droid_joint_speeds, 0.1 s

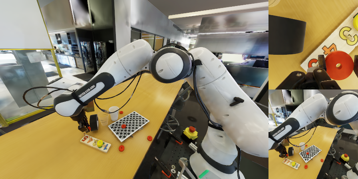R joints 22 45 13 -79 -20 113 -26, 606 330 125, -6 -22 -97, -92 38 -3, 36. Camera 108 450 609, 60 -67 -43, -74 -68 3

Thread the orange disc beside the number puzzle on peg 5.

[0.00, 0.17, 0.00, 0.20, 0.01, -0.04, 0.05, 1.00]
